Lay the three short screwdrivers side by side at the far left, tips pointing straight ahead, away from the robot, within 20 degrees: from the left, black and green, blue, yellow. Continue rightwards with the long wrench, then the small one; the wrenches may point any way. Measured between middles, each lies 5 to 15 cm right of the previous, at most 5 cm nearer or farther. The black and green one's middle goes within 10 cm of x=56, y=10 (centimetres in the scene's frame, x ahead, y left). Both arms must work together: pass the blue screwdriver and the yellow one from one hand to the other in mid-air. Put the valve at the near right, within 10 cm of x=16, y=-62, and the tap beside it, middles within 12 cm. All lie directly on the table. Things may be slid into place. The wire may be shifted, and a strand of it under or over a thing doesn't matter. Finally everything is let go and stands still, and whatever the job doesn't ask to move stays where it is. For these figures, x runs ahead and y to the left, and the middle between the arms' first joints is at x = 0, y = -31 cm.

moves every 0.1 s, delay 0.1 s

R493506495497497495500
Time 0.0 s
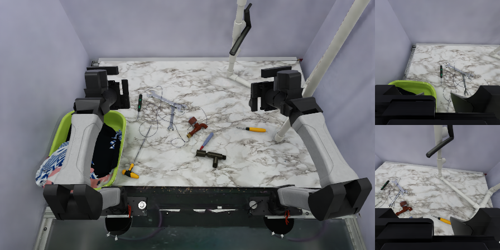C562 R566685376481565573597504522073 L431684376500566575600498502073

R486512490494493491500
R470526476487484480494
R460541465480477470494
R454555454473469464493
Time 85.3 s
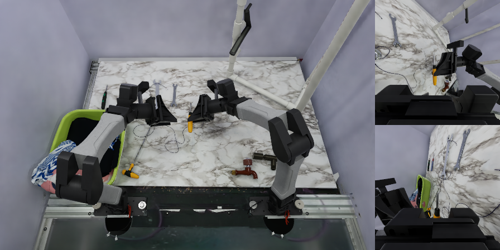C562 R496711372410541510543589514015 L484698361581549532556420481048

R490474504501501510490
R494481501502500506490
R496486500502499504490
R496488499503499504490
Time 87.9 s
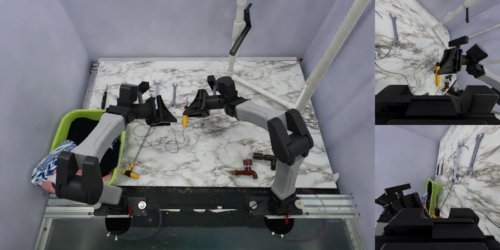C562 R494704374406533512535593515015 L484699361581550531557420481048

L527516514
L529518517
L528516519502497499500
L520511517502496498500
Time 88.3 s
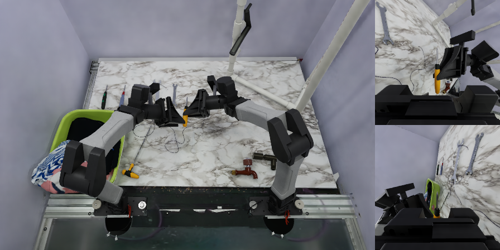C562 R494704373406533512535593514015 L493705363581551529557420481048

L514506514502496498500
L507502510502497498500
L503501507501498498500
L501502504
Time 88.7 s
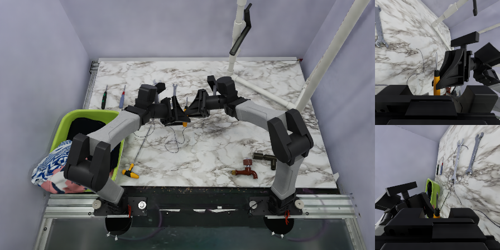C562 R494704373406533512535593514015 L497706366581550531557420481048

L500503503
L500503502
L500503502
L500503501500499500460
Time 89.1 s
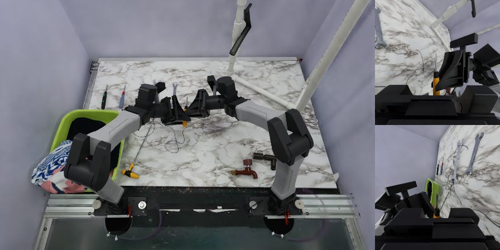C562 R494704373406533512535593514015 L497706367581549532556420480048

L499503500499499500460
L499503499499499500467
L500500498500501499485
L500500498500501499486
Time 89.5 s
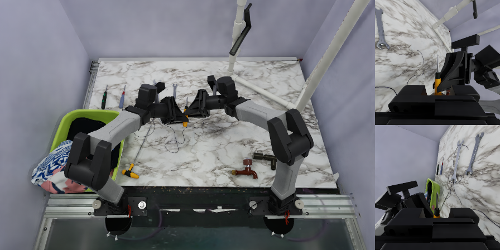C562 R494704373406533512535593514015 L497706367580550533557420481015

L500500498500501500486
hold
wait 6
R499500500500500500531
R499500500500500500531
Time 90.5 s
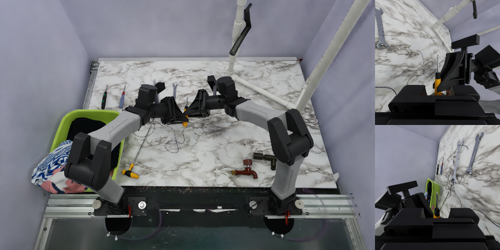C562 R494704373406533512535593514016 L497706367581549533557420481015

R499500500500500500528
R500500500500500500508
hold
hold
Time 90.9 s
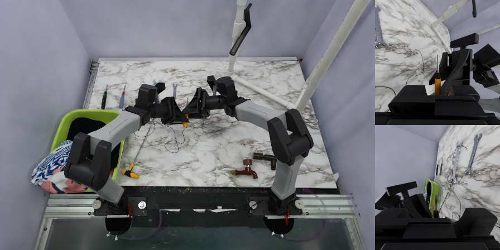C562 R494705374407534513536592514047 L497706367581549531556419481015

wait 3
R507496498
R514494498
R531489495501500499500
R546484490501499497500
R558483486507500486500 L493501508500498503490
R561484483513500476500 L485503513500498507490
R558492478517499464500 L467506529500496515490
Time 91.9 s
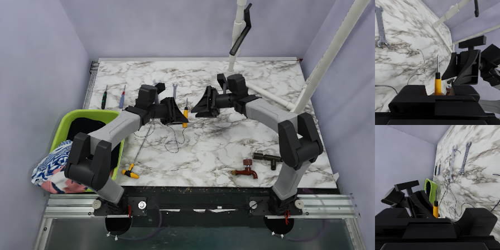C562 R506701373409538514540590516047 L496707367580551532558421482015

R558499477520499454500 L451509544500494522490
R562507476520499447500 L437514553500493529490
R567513474519499443500 L430520551498493533490
R570515475517498441500 L428525546496493535490
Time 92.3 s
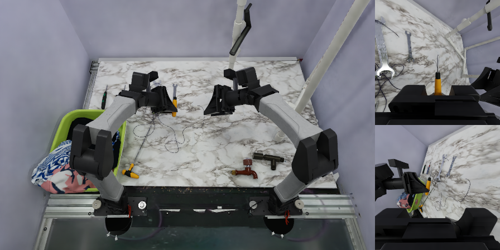C562 R519695368428564525569564534047 L482708382565565539574435485015

R574513477516498441500 L427527543495493536490
R566508484513499450500 L425526543496493537490
R558503489510500459500 L423524545497492537490
R543499495507501473500 L426524542496492535490
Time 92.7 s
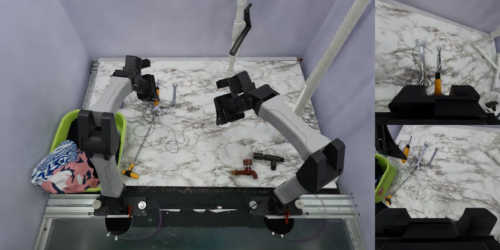C562 R533699361464587533588520544047 L461714399536583542593464493015

R531496499506501483500 L429526539495492533490
R521494500505501490500 L446536524491495526490
R515492500504501494500 L461546510486497519490
R511492499503500496500 L478549497485499511490
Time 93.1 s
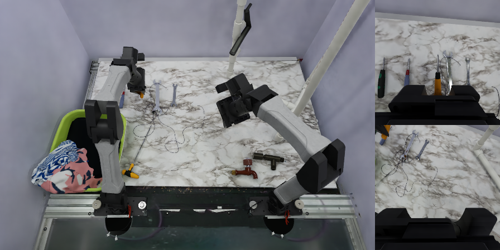C562 R539700361478591536590504544047 L443722412507591541600492501015

R510492499503500497500 L488547494487500506490
R507492499503500498500 L493533495492500503490
R505494500 L496521500
R503497501 L497512502
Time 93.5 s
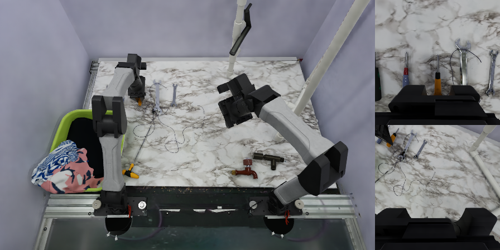C562 R542698360481590538590501544047 L439735410499596528600500501015

L498510503
L498509503
L498509503
L498509503
L498509503
